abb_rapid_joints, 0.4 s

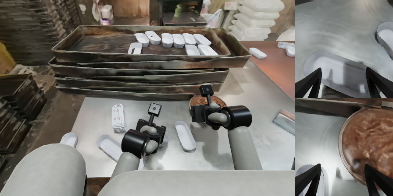R joints 22 13 -5 -146 8 77 4, 477 -164 103, 68 7 -73, 11 -99 0, 63. L joints 31 17 -29 -148 -11 69 2, 410 37 72, 65 -24 -72, -36 -93 -1, 64. Torso joints 705. Base. Camera 63 60 606, 71 1 -71, 0 -100 -1
T_ROB_R: MoveAbsJ [22.4,13.5,-4.7,-146.2,8.0,76.9,4.1], vmax, fine, tool0;
T_ROB_R: g_MoveTo 63.5;
T_ROB_L: MoveAbsJ [31.4,17.4,-29.2,-148.2,-10.8,69.1,1.7], vmax, fine, tool0;
T_ROB_L: g_MoveTo 64.3;
Set_torso [705.3];
Set_base [0.0,0.0,0.0];

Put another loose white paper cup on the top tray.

T_ROB_R: g_MoveTo 64.7;
T_ROB_L: g_MoveTo 64.9;
Set_base [-18.9,5.6,1.4];
